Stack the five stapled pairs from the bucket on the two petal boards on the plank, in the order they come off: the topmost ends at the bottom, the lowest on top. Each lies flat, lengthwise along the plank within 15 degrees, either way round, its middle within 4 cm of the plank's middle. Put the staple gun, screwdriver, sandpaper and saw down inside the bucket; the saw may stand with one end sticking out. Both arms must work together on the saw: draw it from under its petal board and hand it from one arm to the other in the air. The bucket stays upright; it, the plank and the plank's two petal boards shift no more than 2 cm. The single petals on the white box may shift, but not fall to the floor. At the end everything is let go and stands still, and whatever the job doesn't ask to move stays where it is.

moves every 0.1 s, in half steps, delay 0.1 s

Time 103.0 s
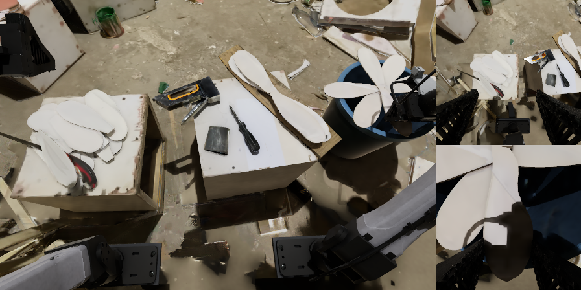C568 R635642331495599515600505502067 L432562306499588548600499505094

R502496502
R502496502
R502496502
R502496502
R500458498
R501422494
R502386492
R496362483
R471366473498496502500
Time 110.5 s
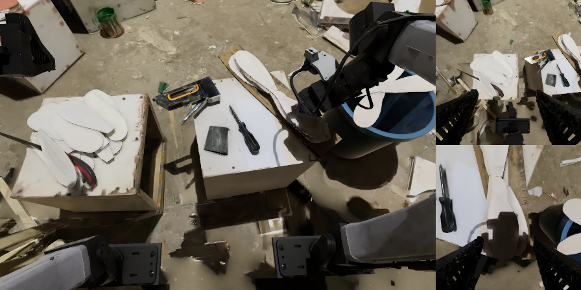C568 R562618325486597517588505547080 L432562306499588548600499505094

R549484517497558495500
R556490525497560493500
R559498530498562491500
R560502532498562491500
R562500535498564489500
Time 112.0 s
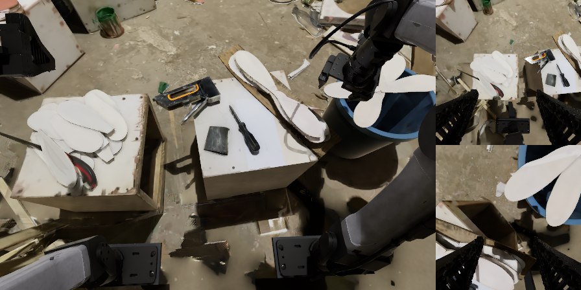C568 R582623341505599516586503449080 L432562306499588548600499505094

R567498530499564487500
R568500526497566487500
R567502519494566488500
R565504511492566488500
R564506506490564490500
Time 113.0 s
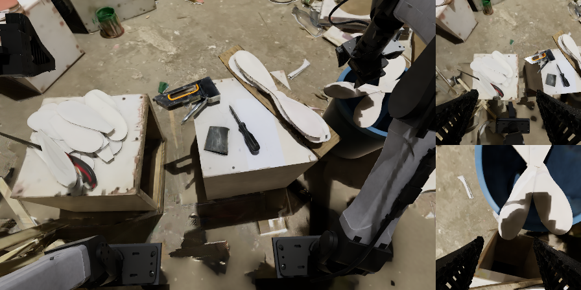C568 R598627358517598509533503406080 L432562306499588548600499505094

R547500490488542489500
R541502483488532489500
R535502473486528491500
R532500475486526491500
R537498484486526491500
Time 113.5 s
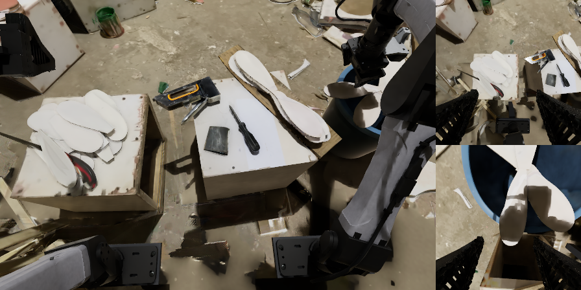C568 R601628360519598506518503402080 L432562306499588548600499505094

R537500482486528491500
R538504478484528490500
R533504471484524490500
R528500467484518490500
R523498464484512490500
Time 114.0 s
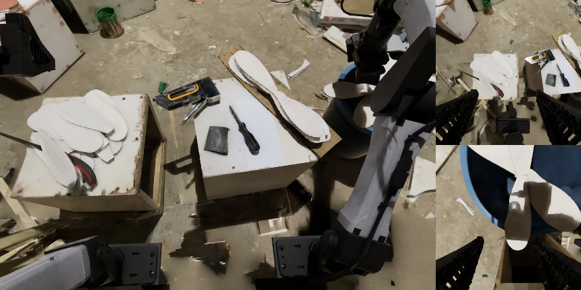C568 R604629363519598504505503400080 L432562306499588548600499505094

R522496466486508491500
R523496470488506491500
R523498470488506491500
R520496474490504491500
R516498483491504494500
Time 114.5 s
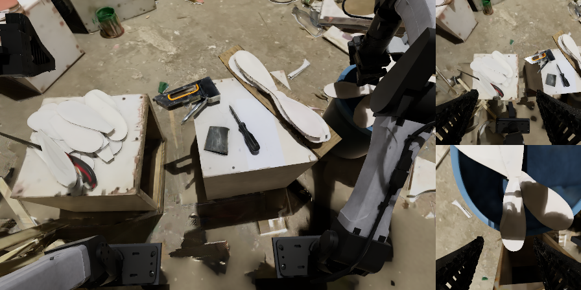C568 R606629361521598499502499400080 L432562306499588548600499505094

R508498492495502495500
hold
R498502498
R496502499
R496504499
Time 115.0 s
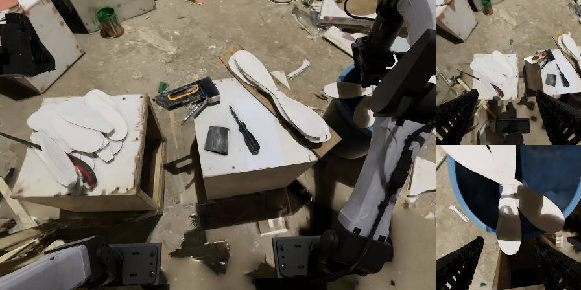C568 R608628359524597497500496400080 L432562306499588548600499505094

R496504499
R496504499
R496502501
R497498503
R497498503
R497498503
R497498503
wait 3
R506524499504506501495
R513544497506512501495
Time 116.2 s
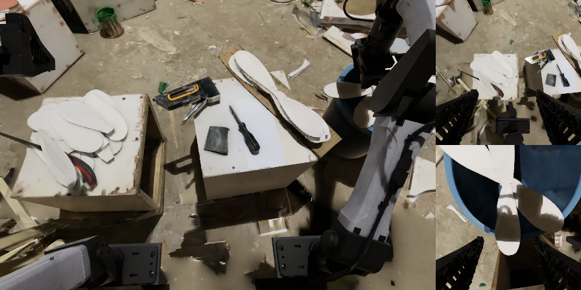C568 R608629358524597495500495400079 L432562306499588548600499505094

R514540501508512500494
R520518519515510497500
R526506529519506496500
R521502525517504498500
R518508519513504499500
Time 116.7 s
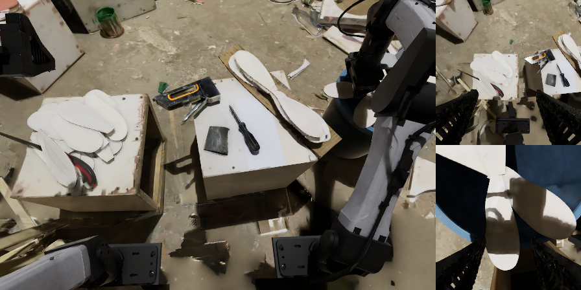C568 R608639356523597492496492400073 L432562306499588548600499505094

R518506519513502499500
R516508518511502498500
R513508513508502500500
R515508514508502500500
R513514513508502500500
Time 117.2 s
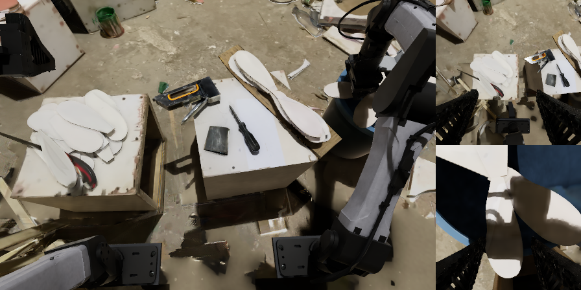C568 R609641357523597494495495400073 L432562306499588548600499505094

R514520511506500499500
R514524509
R514518509
R512516509
R511516507
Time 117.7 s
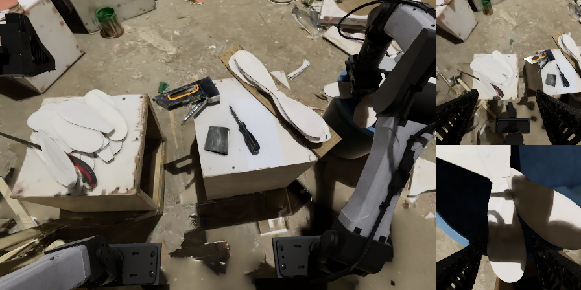C568 R610642358524597495495497400073 L432562306499588548600499505094

R509516504
R509516504
R509516504
R507512504
R503510503
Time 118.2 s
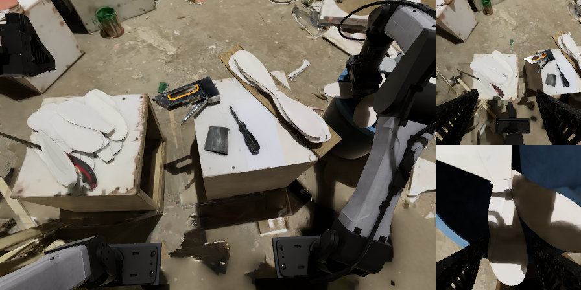C568 R611643358524597496494497400073 L432562306499588548600499505094

R500506502
R497502503
hold
hold
hold
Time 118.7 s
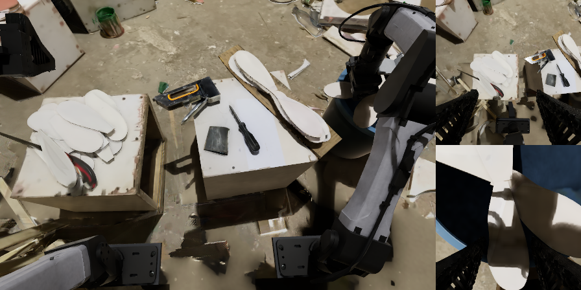C568 R612644358524597497495498400073 L432562306499588548600499505094

hold
hold
R500498500500500502495
R500498500500500500495
R500498500500500500494
R502494500502502500494
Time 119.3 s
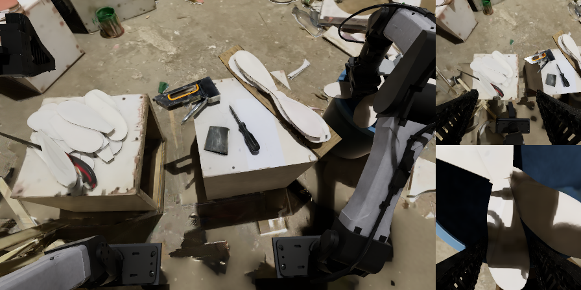C568 R611645358523597496495497400068 L432562306499588548600499505094

R502494500502502500494
R502494500502502500494
R502494500500502500494
R502494500500502500495
R502494500500500500495
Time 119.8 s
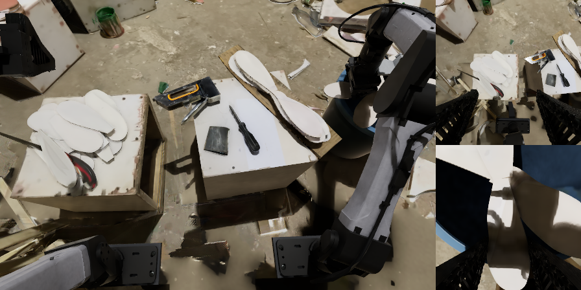C568 R611645359523597497495498400062 L432562306499588548600499505094

R500496498500500500507
hold
hold
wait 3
R488466481
R477432464
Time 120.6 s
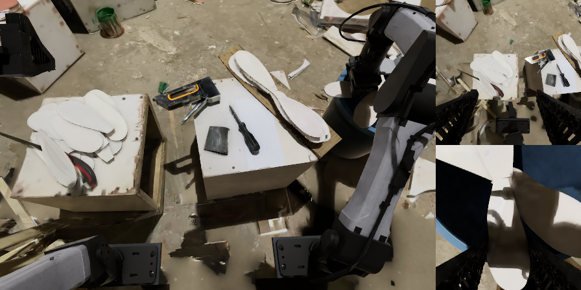C568 R611645358523597497495498400062 L432562306499588548600499505094

R468398452
R465366455
R464352461509500496500
R461356456507502495500
R453384454502496498500
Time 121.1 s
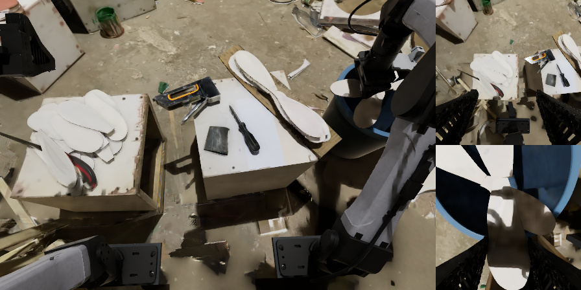C568 R608629350523597496494497400062 L432562306499588548600499505094

R447408453500488500500
R446440459498472500500
R448458468498460502500
R449468480500448500500
R450472493504442501500
